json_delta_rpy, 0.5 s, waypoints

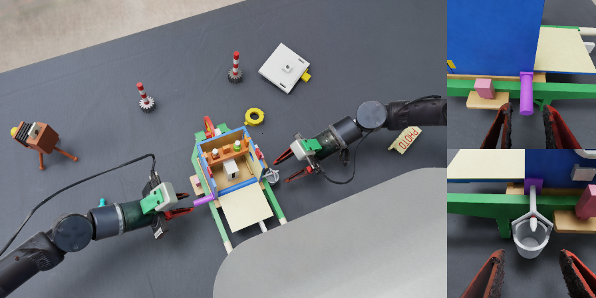R 353 -166 55, -2 86 -51, 100 1 -1, 41. L 359 85 104, -2 -87 -48, -100 3 0, 24. Camera 169 79 783, 37 -16 -91, -40 -92 0

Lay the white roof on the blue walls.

{"right": {"position": {"x": 120.2, "y": -80.3, "z": 5.8}, "rotation": {"roll": -6.3, "pitch": -0.7, "yaw": -33.4}, "grip": 0.44}, "left": {"position": {"x": 0.1, "y": 0.1, "z": -0.1}, "rotation": {"roll": 0.0, "pitch": 0.0, "yaw": 0.1}, "grip": 0.26}}
